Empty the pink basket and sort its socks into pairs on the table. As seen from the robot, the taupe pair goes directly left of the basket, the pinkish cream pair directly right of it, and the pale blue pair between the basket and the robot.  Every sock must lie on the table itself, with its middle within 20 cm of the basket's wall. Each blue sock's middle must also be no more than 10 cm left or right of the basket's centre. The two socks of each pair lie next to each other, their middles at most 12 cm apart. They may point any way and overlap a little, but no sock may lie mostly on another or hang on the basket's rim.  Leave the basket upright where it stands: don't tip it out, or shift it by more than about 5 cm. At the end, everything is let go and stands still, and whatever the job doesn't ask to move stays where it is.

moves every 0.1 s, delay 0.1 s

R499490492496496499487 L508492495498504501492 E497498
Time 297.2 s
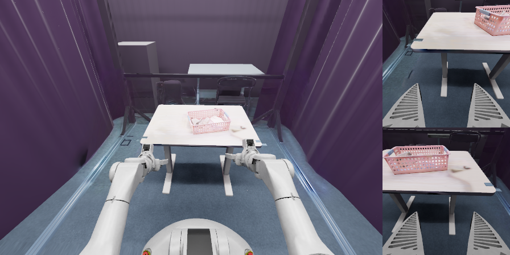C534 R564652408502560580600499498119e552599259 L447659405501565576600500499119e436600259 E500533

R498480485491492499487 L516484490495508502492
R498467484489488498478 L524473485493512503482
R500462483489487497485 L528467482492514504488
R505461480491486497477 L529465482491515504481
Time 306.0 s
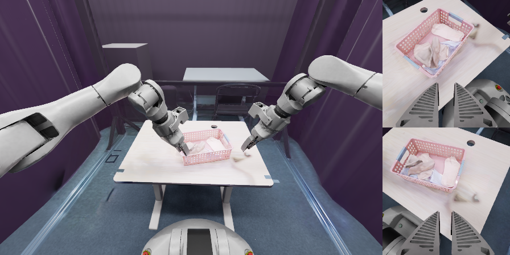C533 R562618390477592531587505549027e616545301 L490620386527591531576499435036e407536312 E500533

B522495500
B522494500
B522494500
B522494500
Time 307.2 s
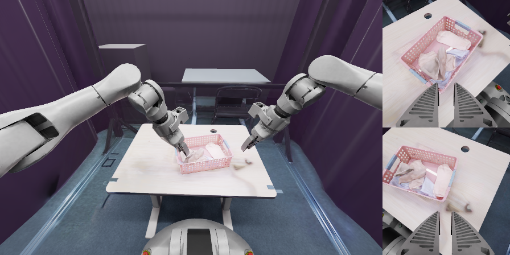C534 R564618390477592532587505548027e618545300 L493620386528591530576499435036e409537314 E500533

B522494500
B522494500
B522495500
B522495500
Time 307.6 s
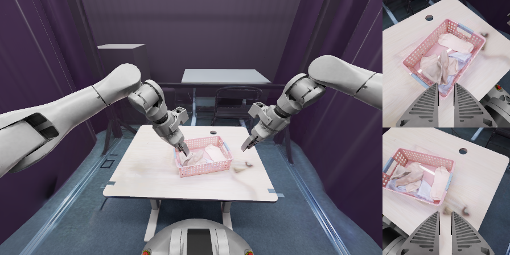C533 R563618389477592531587505549027e617545299 L491620385528591530576499435036e408536312 E500533

B521495500
B521495500
B521494500
B517495500
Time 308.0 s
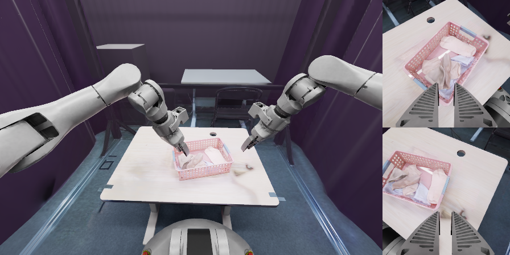C534 R563620388477592532588505548027e615547297 L491622384528591530575499434036e407538312 E500533

B512496500
B508497500
hold
hold
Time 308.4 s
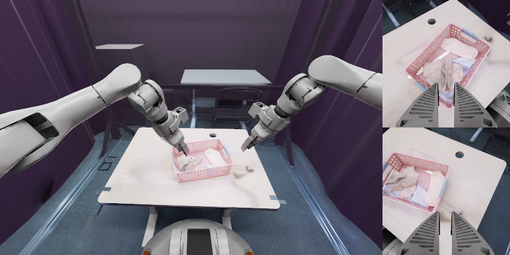C534 R562620388477592532587505548027e616547299 L490622385528591530576499435036e407538312 E500533

hold
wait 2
L502509505501494500500
L505518509501487500500
L509527509500484500500e511502507
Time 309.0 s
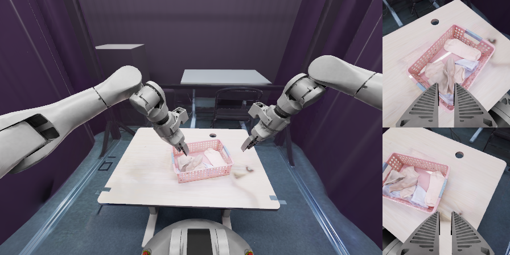C533 R562616390477592532588505548027e615543300 L490620388526591533579500439036e407535314 E500533

L510529510499483500500e514502509
L508524516501488499500
L509528515501495499500
L507527508e512502507
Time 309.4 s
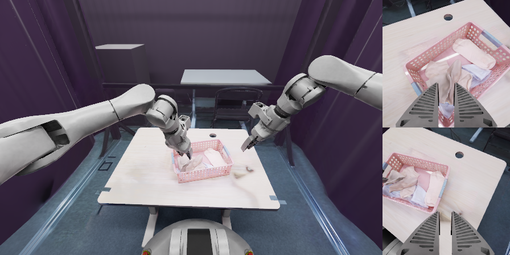C533 R562616390477592532588505548027e615543300 L493631393519591537589500455036e412537317 E500533

L507519503e510496506
L504506508
L503506506
L503505502500500500464
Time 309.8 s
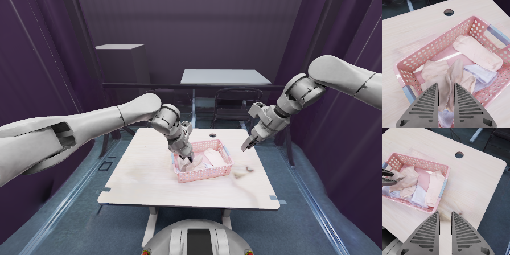C533 R562616390477592532588505548027e615543300 L494638395519591537590500455036e415538318 E500533

L502503500500500500464
L501502500500500500484e502493503
L501502499e502491503
L501490500
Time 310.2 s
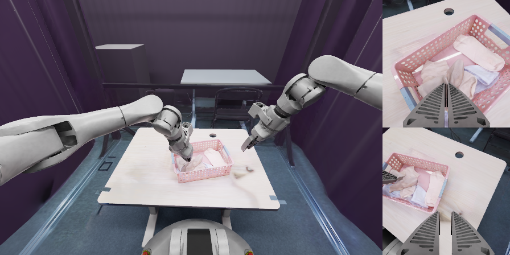C533 R562616390477592532588505548027e615543300 L495640396519591537590500456003e416537319 E500533

L501481499
L500470499
L500462499
L492458499e491469499
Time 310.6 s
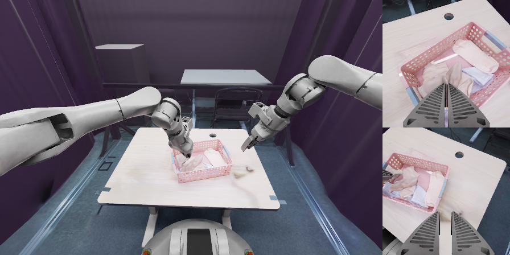C533 R562616390477592532588505548027e615543300 L495631395519591537590499456003e414531319 E500533

L484457498e486464495
L480460502
L481468501
L488484498
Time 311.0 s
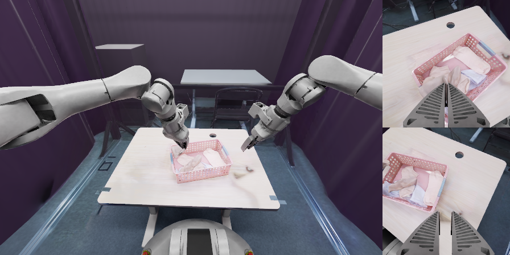C533 R562616390477592532588505548027e615543300 L490617395519591537590499456002e410521318 E500533

L496494499e498489499
L500499498e501491500
L502496500
L503498499
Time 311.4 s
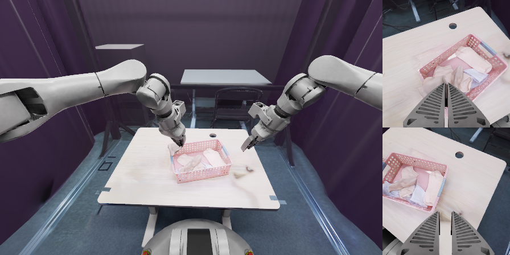C533 R562616390477592532588505548027e615543300 L487614395518591537590500456002e408518317 E500533

L503500497
L502500498
hold
hold
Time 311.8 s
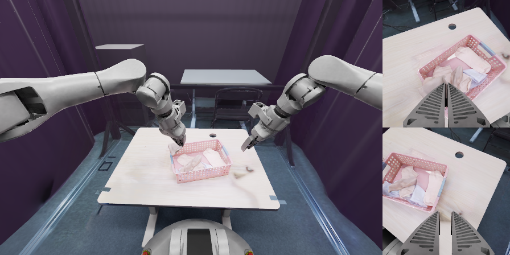C533 R562616390477592532588505548027e615543300 L487614394519591537590500456002e408517316 E500533

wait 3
R490502503501501499500 L487501497500506500498
R479504507502503499500 L474502495500513500498
R469507508502504500500 L459505492499517501498
R467509508502505500500e490499510 L454507489499518502498
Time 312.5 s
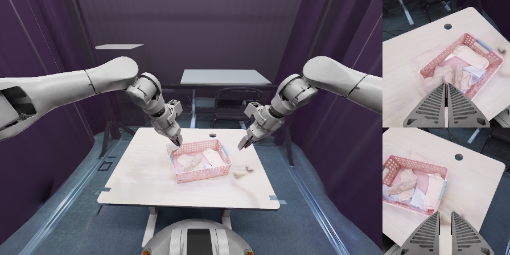C533 R558616392480592535589503545027e613544302 L483613394525590535583499445002e404517313 E500533

R465510507502505499500e489498511 L452508487498518502498e476488476
R465499514504505499500 L453508487498518501498e478483476
R466502511503504500500 L455513493500518500498e481488478
R468508507502503500500 L456522495501518500498e483497480
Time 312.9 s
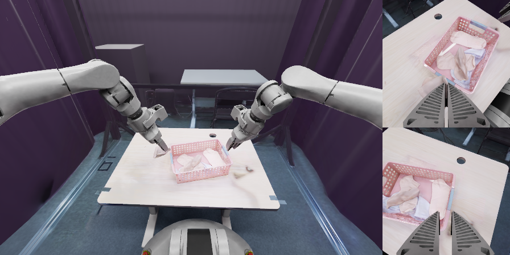C533 R545620396484591539592500539027e608545306 L468618390531591527568499426002e396515306 E500533

R472512504 L470538495500512500498
R474517499e489503507 L488545499500503500498
R479520496e492502505 L496540500
R481510502501501501500 L497532500
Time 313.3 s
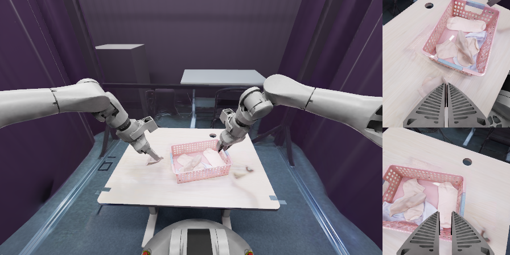C533 R535626397485591539593499537027e603547309 L459632388535591522557498418003e393517303 E500533

R488504503 L497522502
R496504499 L497518502
R500505497 L496510502501500501536
R501505497e503492501 L496505502501500501536
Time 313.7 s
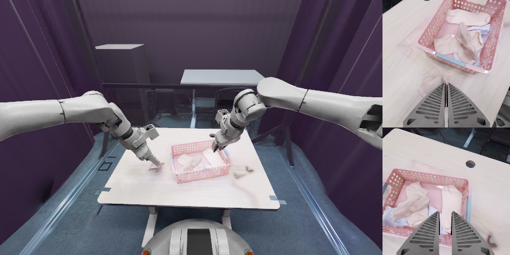C533 R531626398484590541593500536027e601547311 L459640388535591522557498418008e394521304 E500533

R501505497e503492501 L496502502501500501525
R499494503 L496501502
R499498500 L495501502
R501503497 L496501502
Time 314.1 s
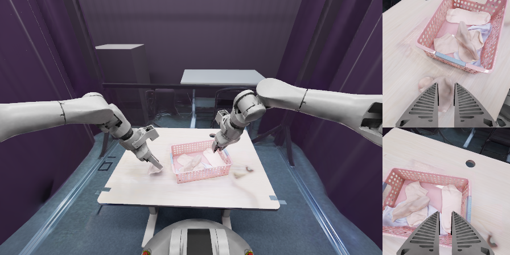C533 R531627398485590541593500536027e602546311 L459640388535591522557498418037e394521304 E500533

R501503497 L498500501
R500501498
hold
hold
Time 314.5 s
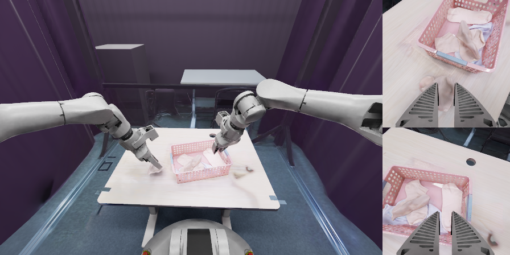C533 R531627397485590540593500536027e602546311 L458640389534591523557499418037e394521304 E500533

hold
hold
R496512506 L495489497
R492525512 L491477494
R490538514 L490467495499498500505
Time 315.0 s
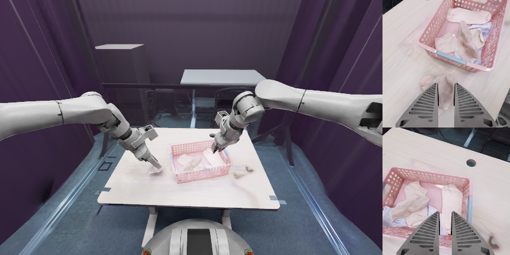C533 R530629400484590541593500536027e600546311 L457638388534591523557499418037e393520303 E500533

R488547512 L491462496499496501505
R489546511 L498462501497491502517
R490544510 L502464509496487504516
R493535506 L507470512496486505523
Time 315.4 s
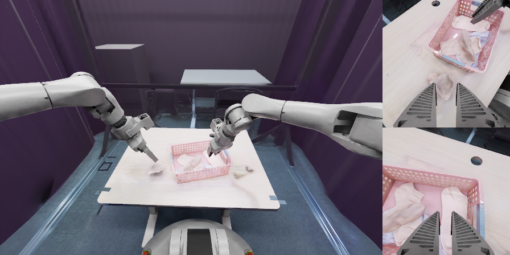C533 R527643407485590542593499536027e592551314 L455624388530593524564499424051e392515302 E500533

R495527502 L510475512496487505516
R497520500 L507488505496493503508
R498518499 L504497500
R499513497499499499473 L502500498e503486501
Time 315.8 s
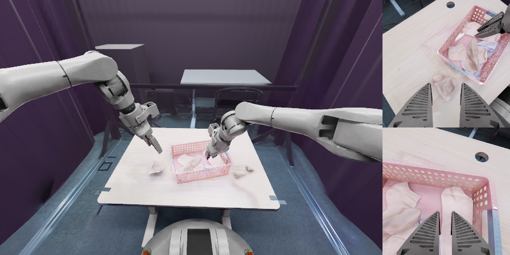C533 R525651410484590541593500536027e587554315 L456617392521595524575500433069e398512308 E500533

R500510496499499499473 L502499498e503483500
R501508495499500499491 L503489507
R501507495499500499493 L500498501
R501495495499500499493 L499504496
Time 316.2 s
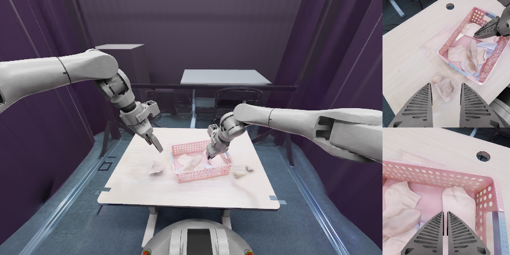C533 R525652411485590541593499536008e586554315 L457615393522595524574500433069e399509309 E500533

R501482495499500500493 L499503496e503485500
R500461499 Le503482500
R502446504e506485504 L501491508
R505439503e509483504
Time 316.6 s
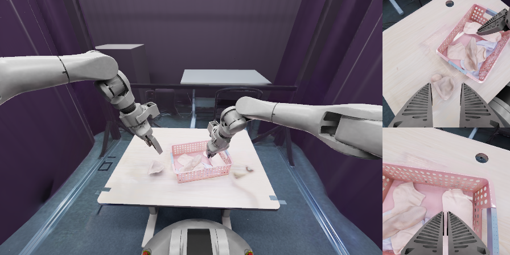C533 R524643409484590540593500536008e588551316 L457616392522595523575499433069e400506309 E500533

R509442497499499501493 L499504498
R514439497499500503493 L499504498
R518436498500500504493 Le504486500
R518445498500500504493 Le504485499
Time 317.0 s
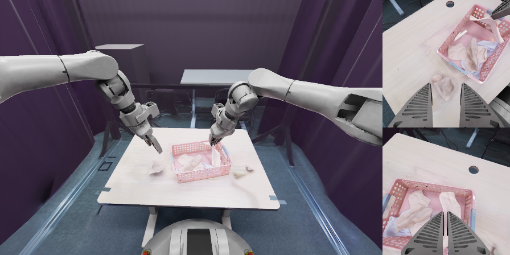C533 R527621406481591538593504537008e593544317 L457618391521595522575499433069e400505309 E500533

R517453499500500503493 L502492506
R510472501
R505487503 L498504496
R501495501 L498503496
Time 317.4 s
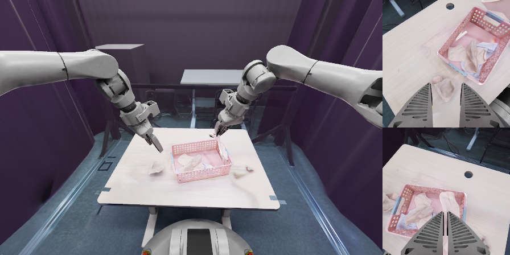C533 R532607405478590537593508537008e598537316 L457616392521595523575499433069e401502309 E500533

R501496501
R501496502
R501496502
R500496502
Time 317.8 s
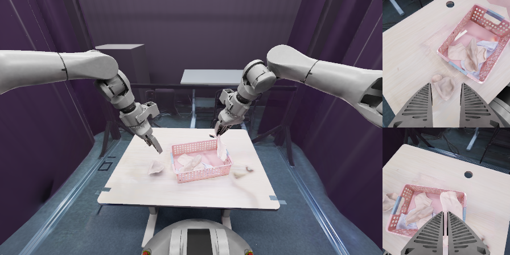C533 R532607405478590537593508537008e598537316 L457616392521595523575499433069e401502309 E500533

R500498501
hold
hold
hold
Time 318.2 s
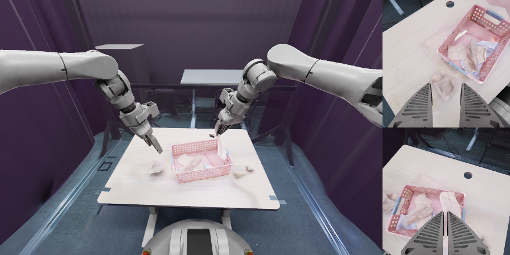C533 R532606406478590537593508537008e598537316 L457616392521595523575499433069e402501309 E500533

hold
R514500502500503500493 L512502501
R528501503500505500493 L523504502501500499500
R546503505500508500493 L529505505
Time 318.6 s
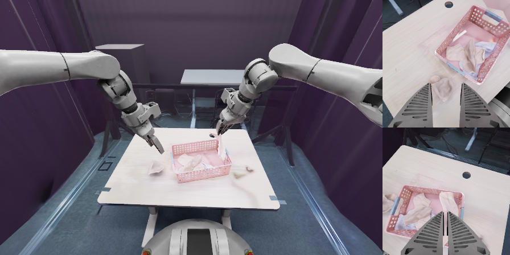C533 R535606406479590538593507535008e600537315 L460617392522595523575498434069e403502310 E500533

R556505505500509500493 L531506504
R562509505500510499493e525496482 L533506505502500500500
R562511502499510499493e523496482 L533507505
R563503507500510499493 L533507504e521500513
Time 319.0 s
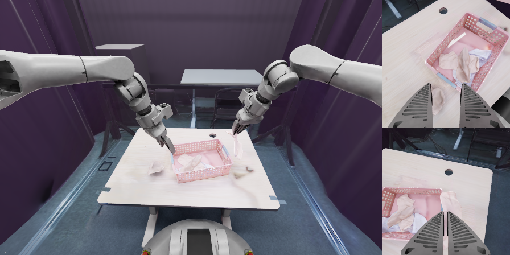C533 R556607408484590540597507524008e608536309 L473619393523594524575499434069e409503315 E500533

R564502508501511499493 L533506505e523499513
R559514506500510499493 L531505507502500500500
R554525505500509499493 L530508506
R535546500499506500493 L526512502
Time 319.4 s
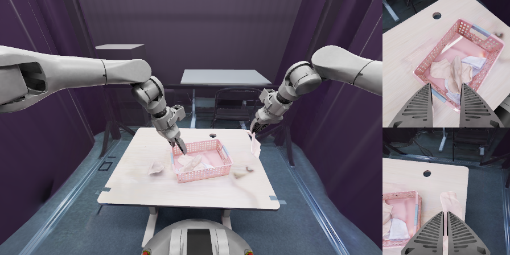C533 R580609412491590543599505511008e613536304 L486621395523594525575499434069e417504320 E500533

R518559497499503500493 L524513502
R502565493 L520513501
R493564492 L518514501
R478551491 L509509501
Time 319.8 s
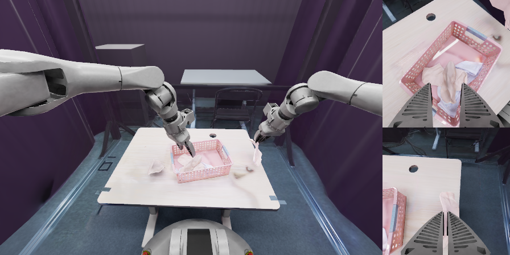C533 R586627413493589545600505507007e614542302 L495626395524594525575499434069e423507323 E500533

R468539490 L502504500
R467535491 L498501501
R472537491 L498501501
R482539491 L498501501
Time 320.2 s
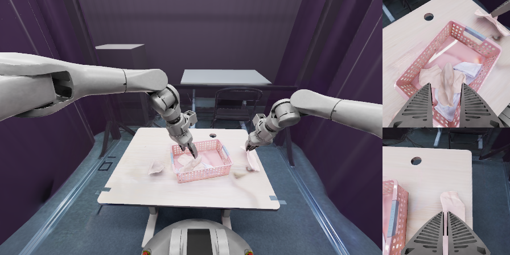C533 R575640413492589544600505506007e610549302 L497627395524594525575499433069e425508324 E500533

R490540492e488522498 L498501501
R496528492498500500519e492516498
R497517491498500500519
R499509493498500500516
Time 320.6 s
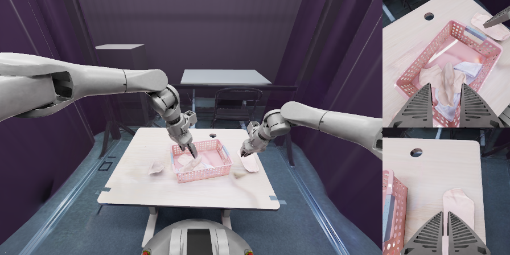C533 R572649412493589544600505506016e607554303 L497628395523594525575499434069e425508324 E500533

R499508494
R499507494
R499506494
R499506495
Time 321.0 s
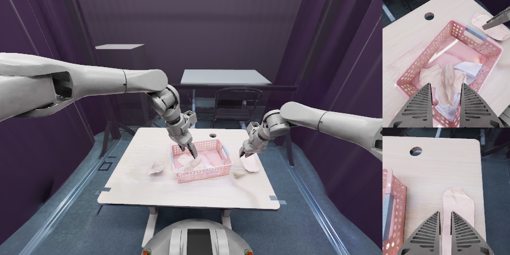C533 R572650412493590543600505506025e607554303 L497628395523594525575499434069e425509324 E500533

R500504497
R500502498
R500501498
hold
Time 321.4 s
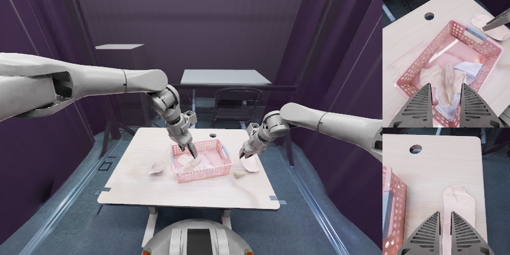C533 R572651411493590543600505506025e607555302 L497628395523594525575499434069e425509324 E500533

hold
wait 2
R502489495 L505514504500501499500
R503478490 L509528508501502499500
R503467489501499500500 L513538506
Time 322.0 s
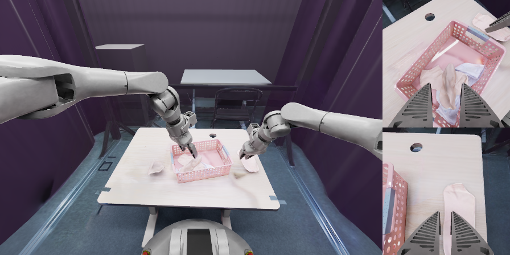C533 R571649408493591542600505506025e608554301 L497631397524594526575500433069e427510325 E500533

R502462489502497500500 L514540506499502499500
R499458490502493500500 L512533504
R496458489501490499500 L509525502
R491459489500486499500 L507516501
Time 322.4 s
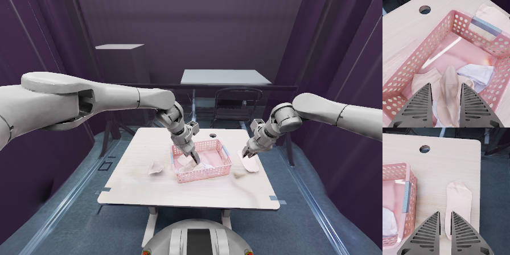C533 R571638400490591540599505513025e614549298 L501644401525593526574499432069e433518327 E500533

R488460489500484500500 L505512500
R489460490501483499500 L504507499500501500460
R489460490501483499500 L502504498500501500460
R490463491500485499500 L501502498499500501460
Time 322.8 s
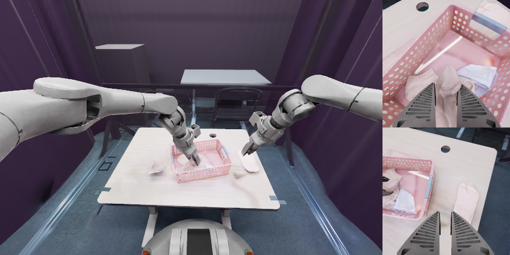C533 R566627393482592535593505535025e617543298 L503648401525593526573499432049e436520328 E500533

R491466492500487499500 L501502498499500500460
R494476499502492500500 L501492497499501500460e495500499
R497486505502497500500 L500482496499501500460
R501491507e503487500 L497472496
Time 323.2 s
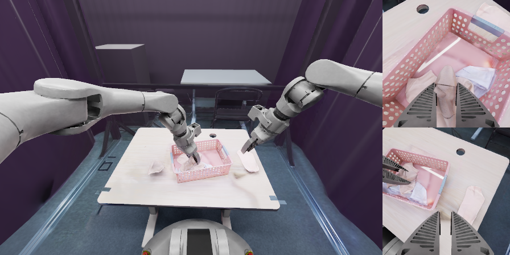C533 R562619388477593530587505549025e617539299 L503646402525593526573499432046e436520328 E500533

R500492507e504485500 L497462498
R499485512504501501500 L491455500
R498487509503500501500 L482454500
R500494504 L479461501
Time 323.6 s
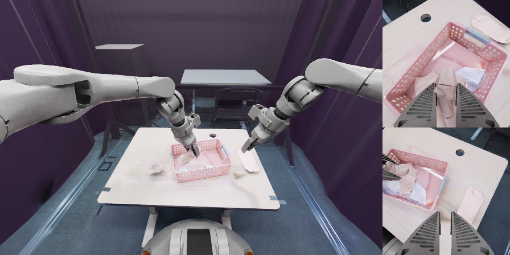C533 R562618389478592531587505549025e618536299 L501632401525594525573499432046e431513326 E500533

R501498502 L482468501
R501499501e503490499 L491482499
R500498501e503491499 L498492498
R498492505 L501498497
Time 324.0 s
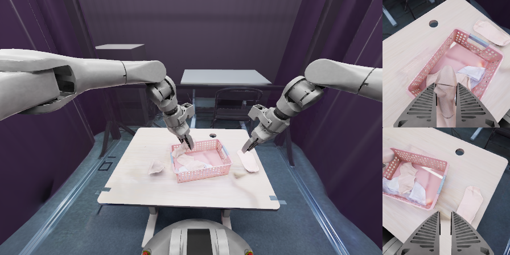C533 R563618390478593531587504549025e618535299 L495622402525593526573500432046e426507324 E500533

L502499497
R500504497 L502499497
R501504497 L501499497
L502499498
